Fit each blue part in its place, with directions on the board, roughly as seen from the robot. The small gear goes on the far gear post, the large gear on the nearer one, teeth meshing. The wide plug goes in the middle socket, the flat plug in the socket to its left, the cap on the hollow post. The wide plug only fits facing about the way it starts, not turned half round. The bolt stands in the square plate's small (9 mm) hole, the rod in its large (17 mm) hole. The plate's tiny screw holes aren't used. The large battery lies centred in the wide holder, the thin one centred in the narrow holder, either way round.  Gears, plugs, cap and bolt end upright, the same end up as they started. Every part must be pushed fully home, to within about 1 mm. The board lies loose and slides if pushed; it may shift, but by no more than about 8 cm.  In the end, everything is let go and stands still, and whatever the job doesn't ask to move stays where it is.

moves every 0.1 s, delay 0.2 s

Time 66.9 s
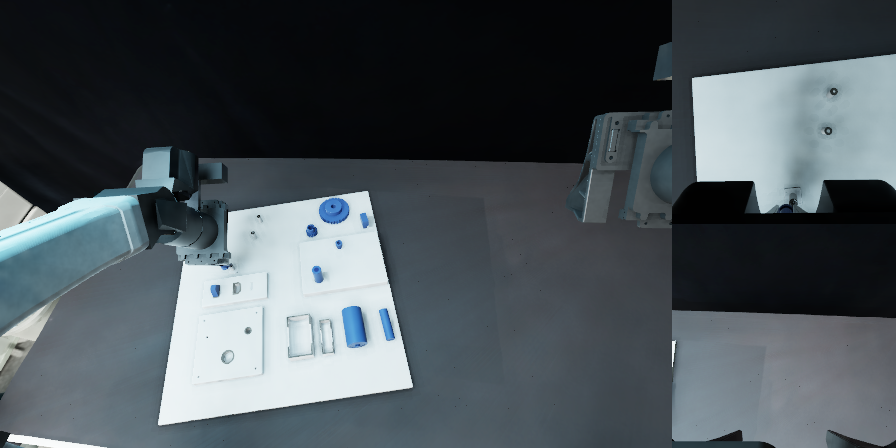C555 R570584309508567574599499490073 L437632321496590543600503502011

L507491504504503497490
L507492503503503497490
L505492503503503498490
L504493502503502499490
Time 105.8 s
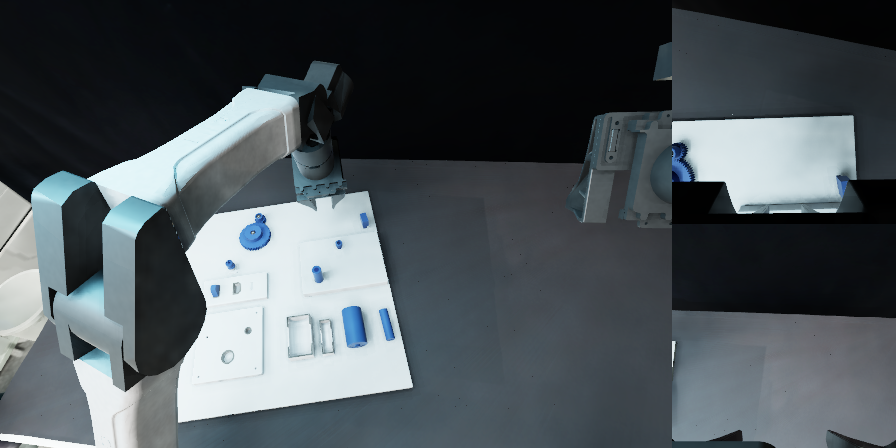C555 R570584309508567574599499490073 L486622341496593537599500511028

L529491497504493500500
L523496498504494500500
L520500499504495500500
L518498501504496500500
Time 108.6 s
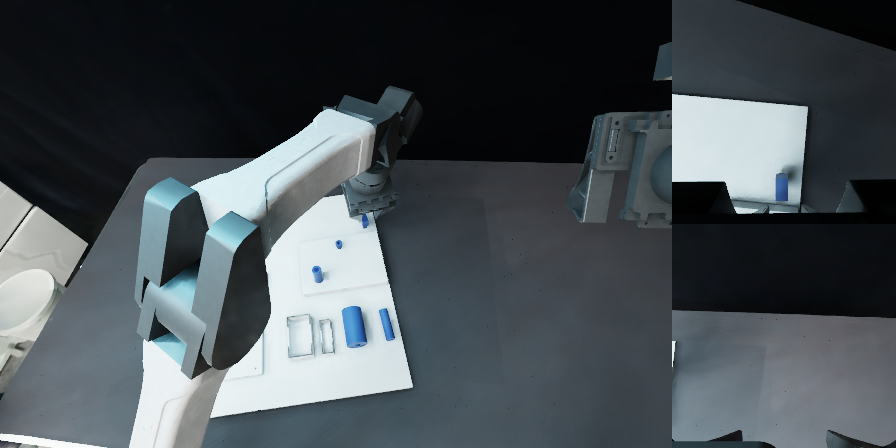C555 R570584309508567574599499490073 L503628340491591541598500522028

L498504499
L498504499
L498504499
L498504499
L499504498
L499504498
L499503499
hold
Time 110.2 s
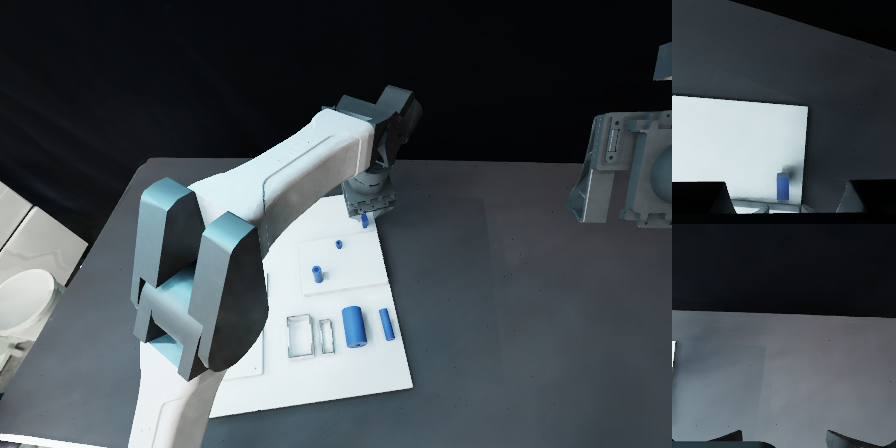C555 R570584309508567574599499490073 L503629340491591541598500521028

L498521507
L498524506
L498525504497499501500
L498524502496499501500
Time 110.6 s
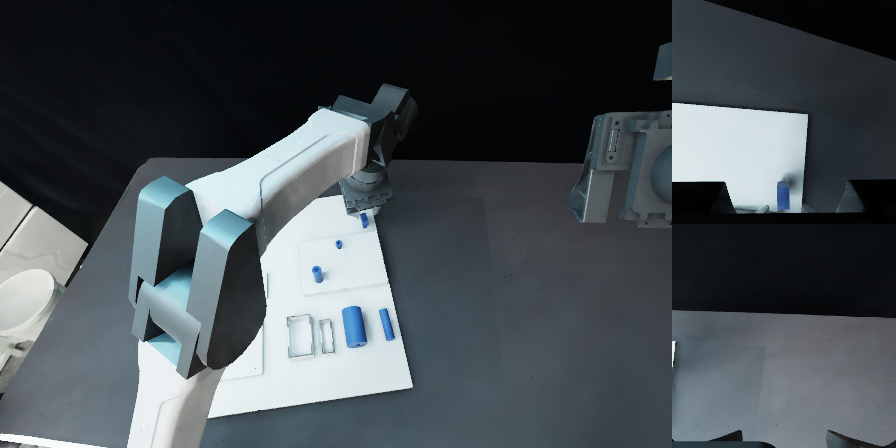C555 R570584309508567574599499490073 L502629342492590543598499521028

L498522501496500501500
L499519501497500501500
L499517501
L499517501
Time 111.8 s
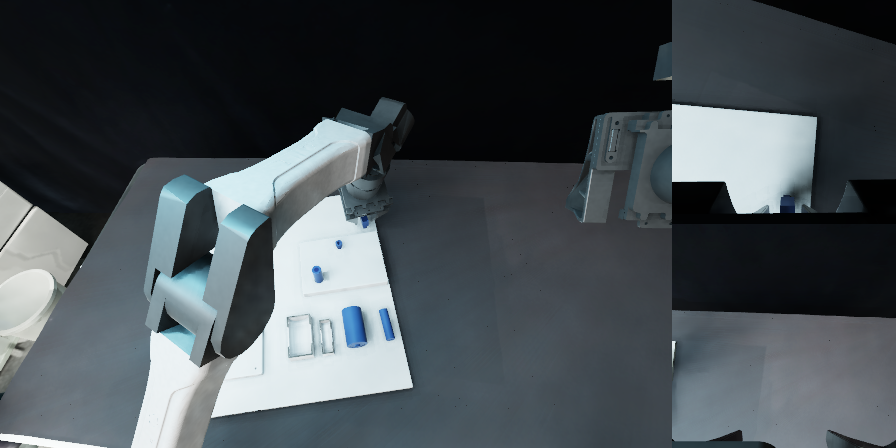C555 R570584309508567574599499490073 L501636343490591540598501522028

L501498500
L501498500
L501498500
L501498500
L501498500
L501498500500500499472
L501498500500500499472
L501498500500500499486
L501498500500500500490
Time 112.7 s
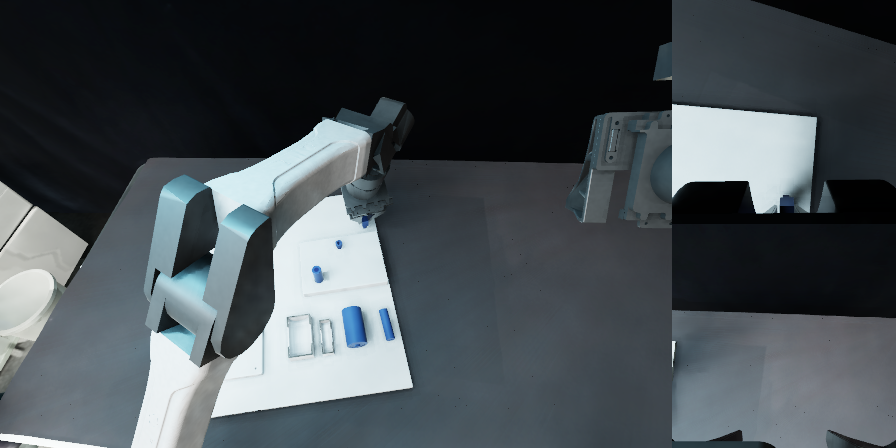C555 R570584309508567574599499490073 L501636343490591540598501522010

L501498500500500500490
L501498500500500500490
L501495501501500499490
L501492501
L502486502503500499490
L503480502504500498490
L499472502504500498490
L496463502504499498490
L493450499504500498490
L491440497504500498490
L484440493503500498490
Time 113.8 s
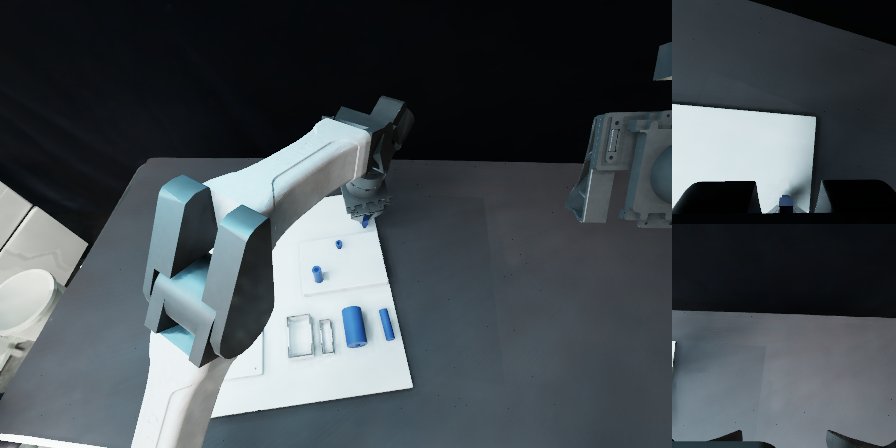C555 R570584309508567574599499490073 L501633343490591540598501522010

L478446490
L472460486
L470472483499501500490
L469485479498502501490
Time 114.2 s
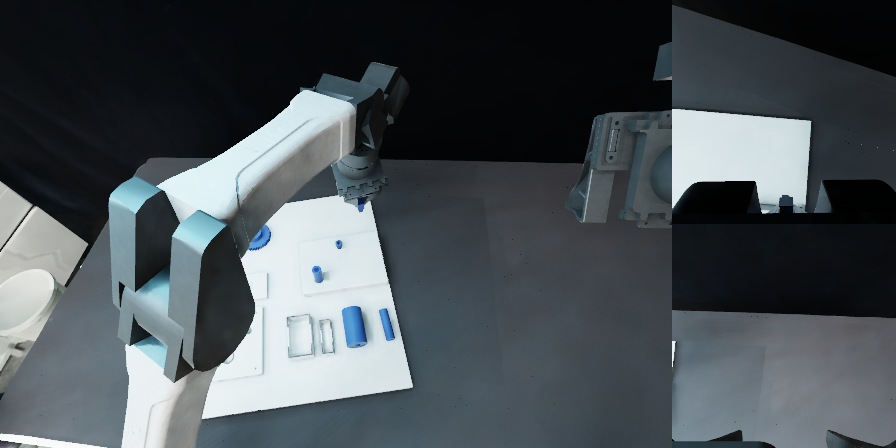C555 R570584309508567574599499490073 L498618343494589544598496522010

L470492479498502501490
L472493482499503500490
L474491487501503498490
L474489489503503497490
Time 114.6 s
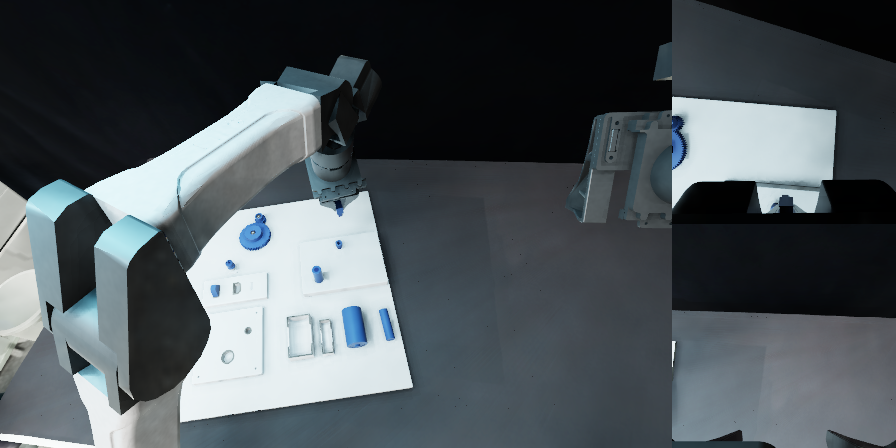C555 R570584309508567574599499490073 L489617336492592539598500521010

L473488489504502497490
L472489488504503497490
L471490487504503497490
L470492486503503498490
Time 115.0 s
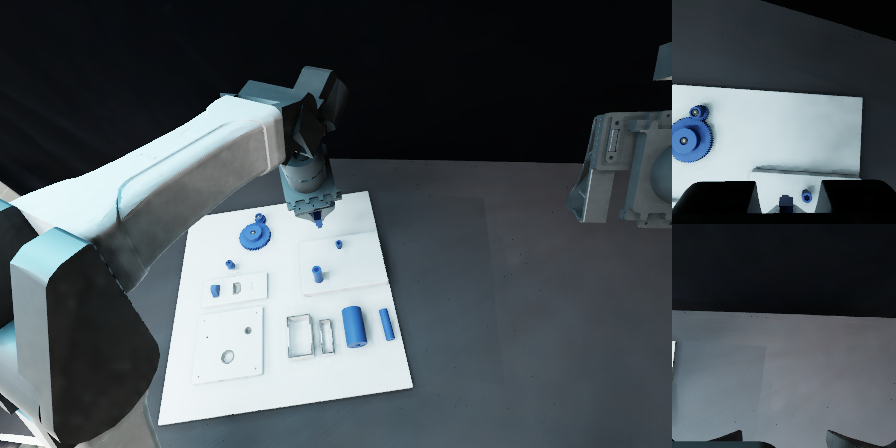C555 R570584309508567574599499490073 L480616331494592539598498519010

L468493485503503498490
L467493484503504498490
L466493483503504498490
L464493482502505498490
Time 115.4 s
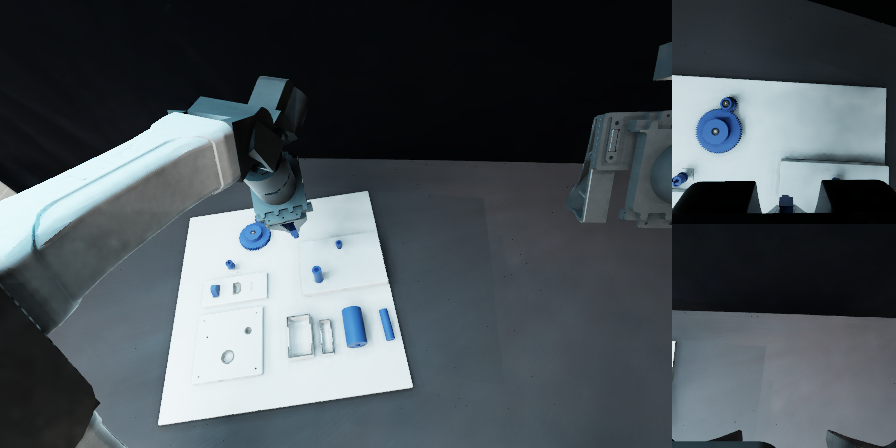C555 R570584309508567574599499490073 L469616325496592538598496518010

L464495481502505498490
L464502480502505498490
L465509479502505498490
L470517482502505499490
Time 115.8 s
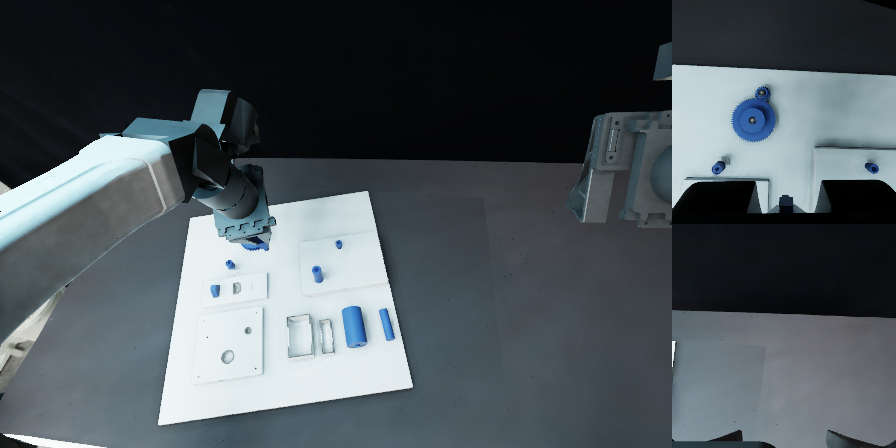C555 R570584309508567574599499490073 L457615319499592538599494516010

L476521487502504499490
L486516494503504500490
L490513498504503500490
L491510500505502500490
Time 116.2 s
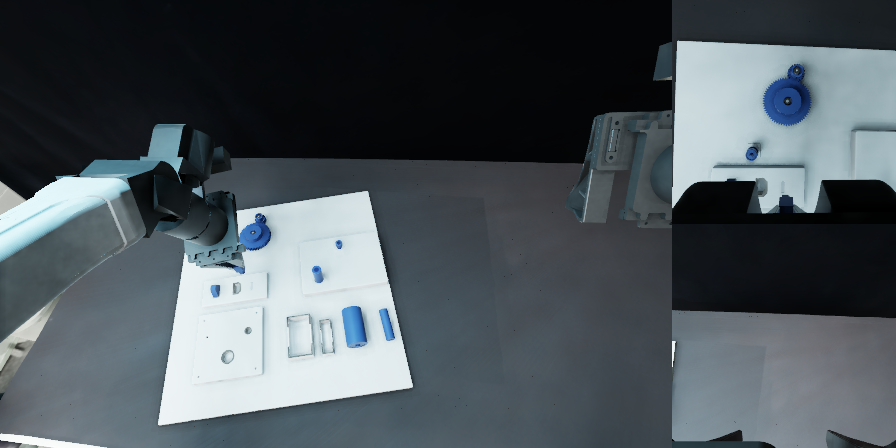C555 R570584309508567574599499490073 L448623313501594535599494514010

L490510498505501500490
L491508497504500500490
L493506499504501500490
L494504501504501500490
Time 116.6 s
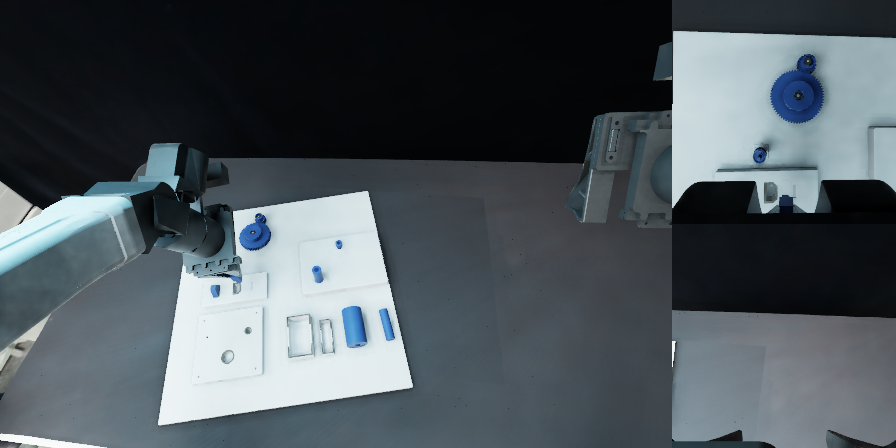C555 R570584309508567574599499490073 L445627312501593536599493513010

L494504500504500500490
L494505499503500500490
L495506498
L495506498
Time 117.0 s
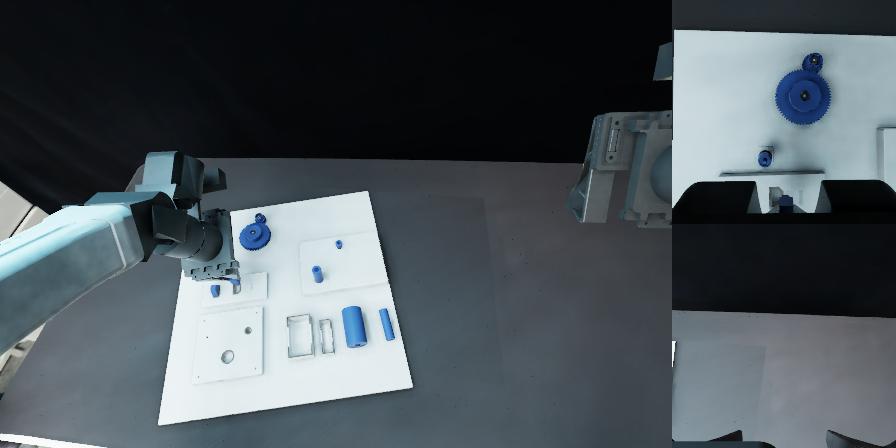C555 R570584309508567574599499490073 L444629312502593538599493512010

L496504499
L497503498
L497502498
L497502497
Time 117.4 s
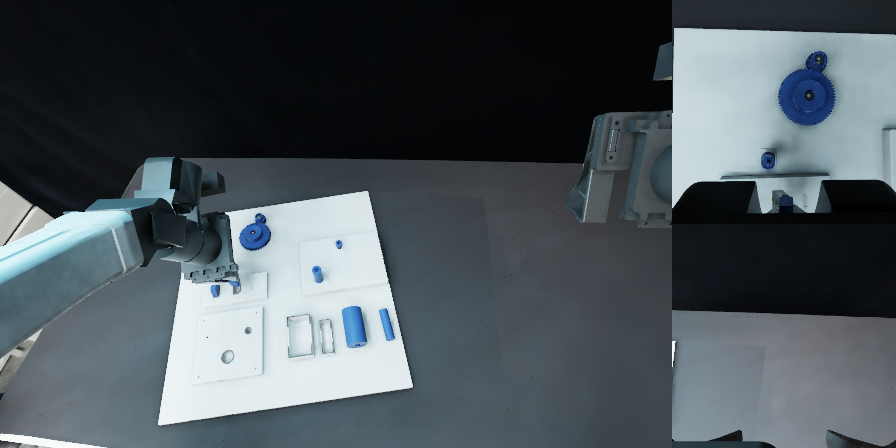C555 R570584309508567574599499490073 L444630313502592539599492512010

L497502496
L497502496
L498501496
L499499498
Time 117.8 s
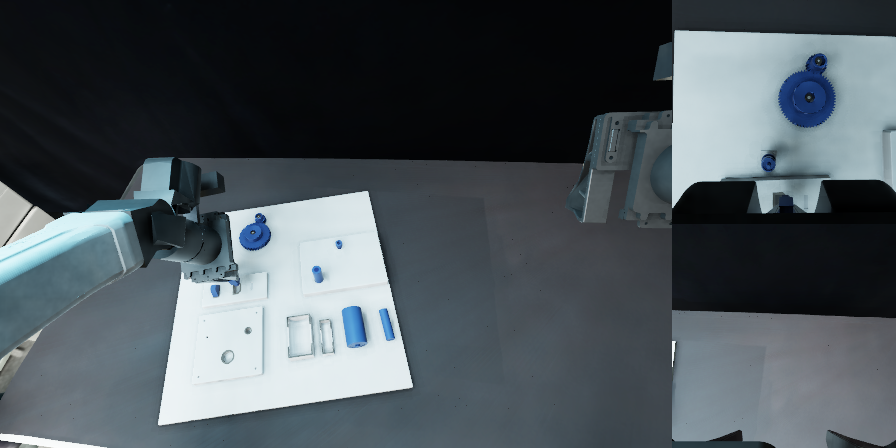C555 R570584309508567574599499490073 L443631312502592539599493512010

L499497500
L499497502
L500498501
hold
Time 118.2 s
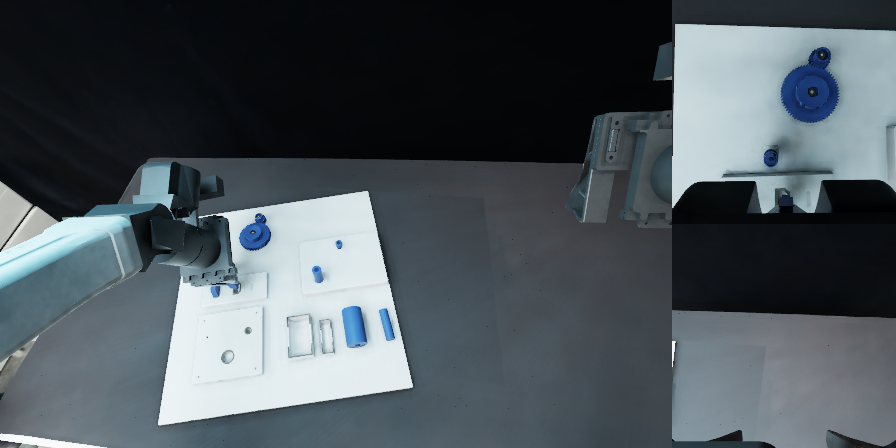C555 R570584309508567574599499490073 L443631312502592539599492512010

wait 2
L500502499499502501490
L500504499499503501490
L500506498498503501490
L500508497497502501490
L500510497496501501490
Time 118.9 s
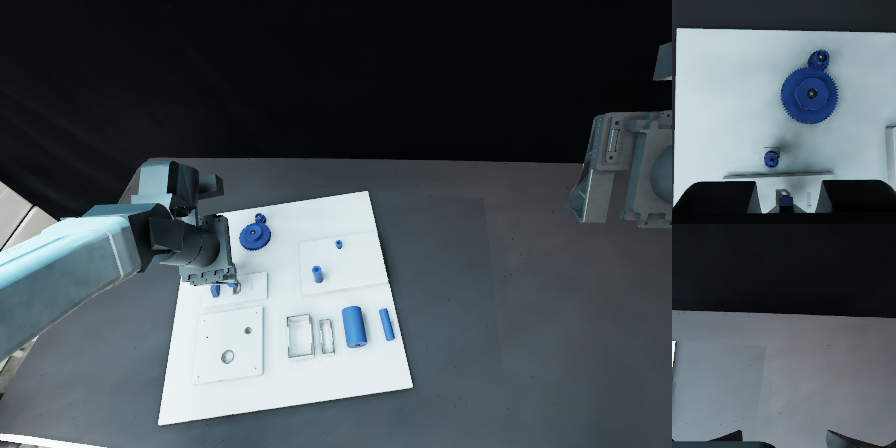C555 R570584309508567574599499490073 L443631312502592540599493511010

L500512496495501501490
L500514496495501501490
L500516495494501501490
L500517495493501501490
L500518494493500500490
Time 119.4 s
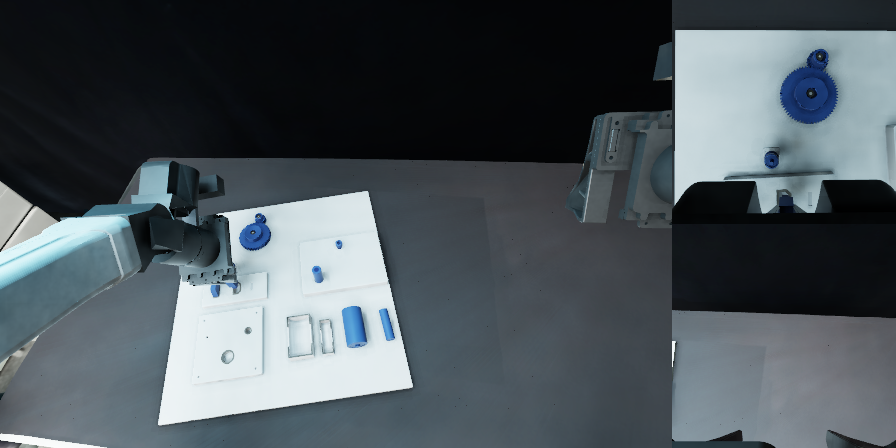C555 R570584309508567574599499490073 L443631312502592539599494510010

L500516495494500500490
L501515495494500500490
L501514495495500500490
L500514495495500500490
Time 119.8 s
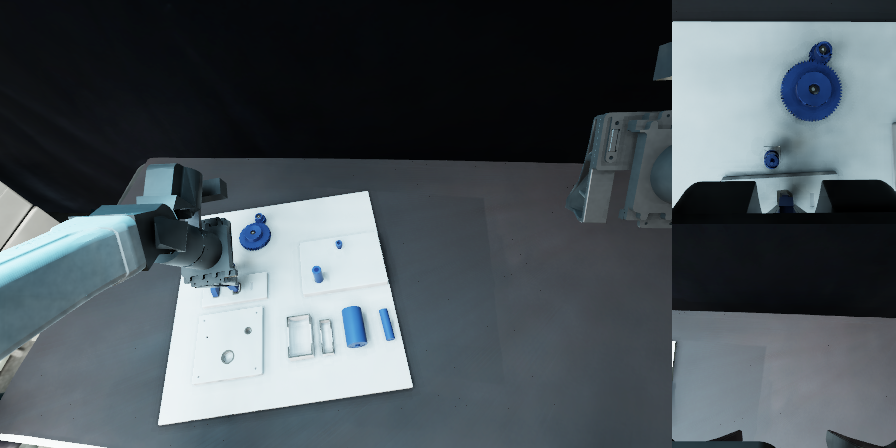C555 R570584309508567574599499490073 L443633311502593537599494510010

L499513496497500501490
L497513497498499503490
L496512498499499504490
L495511498500498505490
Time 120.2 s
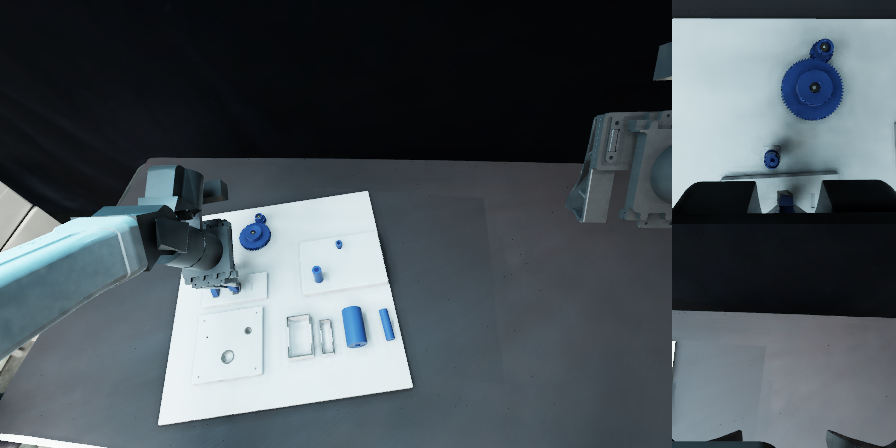C555 R570584309508567574599499490073 L443634311502593537599494510010

L495511498501498505490
L496509500502497506490
L498507500501497506490
L500505500501498506490
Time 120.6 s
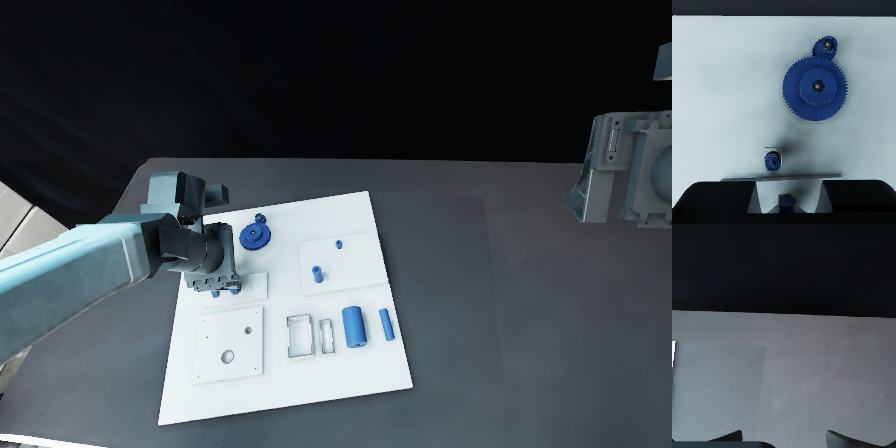C555 R570584309508567574599499490073 L442636311501592539599494510010

L500505500500497505490
L500505499500497503490
L500505499499497502490
L500505499499498502490
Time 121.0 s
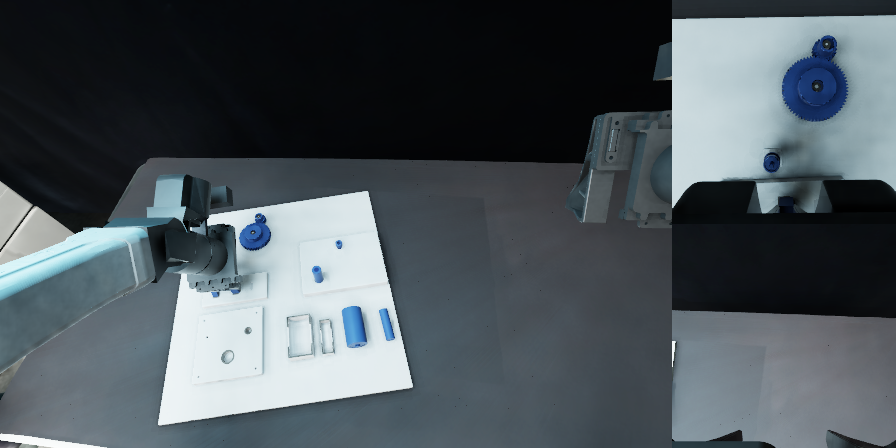C555 R570584309508567574599499490073 L443636311498592540599497510010

L500505499499498502490
L500505499499498502490
L500505499
L499504499
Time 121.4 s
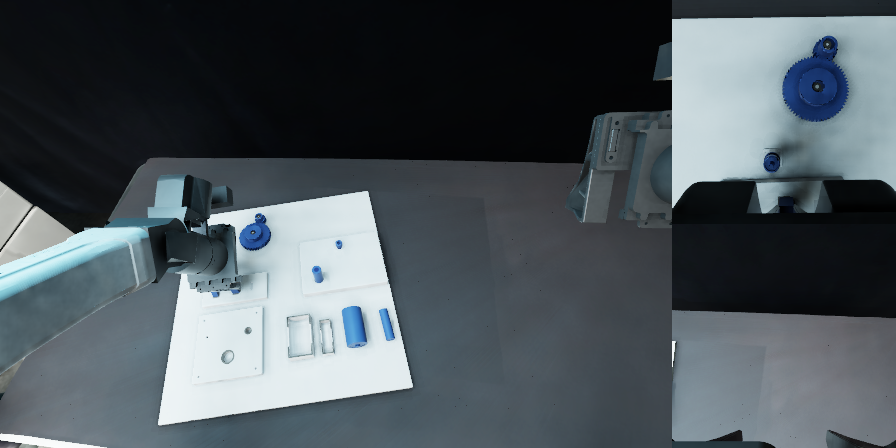C555 R570584309508567574599499490073 L443636311498592540599498511010

L499504499
L499504499
L500504499
L500504499
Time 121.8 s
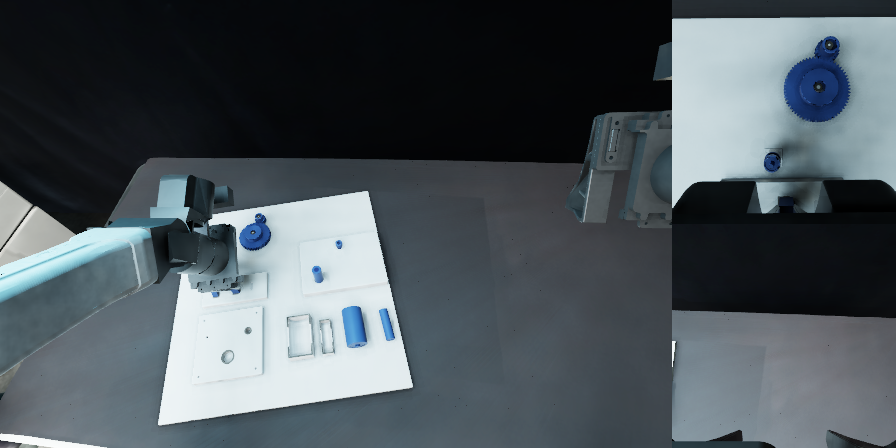C555 R570584309508567574599499490073 L443636311496592540599499512010

L499504499
L499504499
L500504499
L500498499500500500519
L501491499500500500519
L502482499500500500517
